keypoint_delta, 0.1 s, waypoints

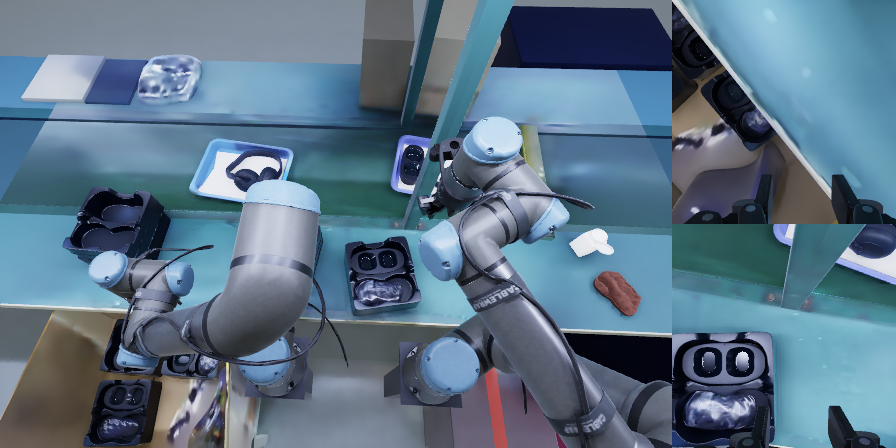R 236 717 404, 1 99 17, 99 -3 12, 42. L -480 997 255, 0 100 1, 65 -1 76, 43. Camera 1068, -1 89 46, 100 1 0

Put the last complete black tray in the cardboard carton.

R523476499501501500501500500 L524473532500500491496499507
